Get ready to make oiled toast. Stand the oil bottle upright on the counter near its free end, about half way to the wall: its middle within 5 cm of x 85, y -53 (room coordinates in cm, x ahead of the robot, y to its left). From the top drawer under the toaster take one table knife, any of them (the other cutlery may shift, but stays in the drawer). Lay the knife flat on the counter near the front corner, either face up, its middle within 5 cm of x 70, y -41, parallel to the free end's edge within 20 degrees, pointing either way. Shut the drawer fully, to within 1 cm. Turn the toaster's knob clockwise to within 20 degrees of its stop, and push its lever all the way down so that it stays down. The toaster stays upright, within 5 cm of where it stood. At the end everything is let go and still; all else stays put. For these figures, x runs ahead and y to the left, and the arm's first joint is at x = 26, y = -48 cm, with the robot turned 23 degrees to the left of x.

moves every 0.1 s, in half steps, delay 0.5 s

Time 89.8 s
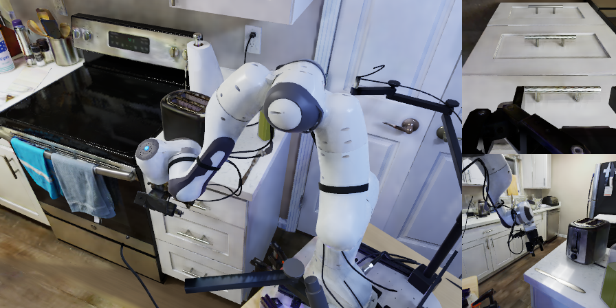C538 R454728464514594531408501539088e534592420

done
